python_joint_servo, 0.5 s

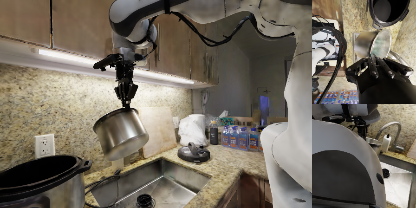R joints 20 -14 -4 -108 -3 95 105, 474 128 539, 0 -3 -100, 100 4 0, 7. Camera 35 401 541, 70 -71 1, -71 -70 -3
arm.servo_j([0.354, -0.238, -0.072, -1.886, -0.049, 1.658, 1.827])
arm.gripper.move(0.007)

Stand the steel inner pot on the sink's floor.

arm.servo_j([0.307, -0.311, -0.132, -2.129, -0.047, 1.849, 1.746])
arm.gripper.move(0.000)
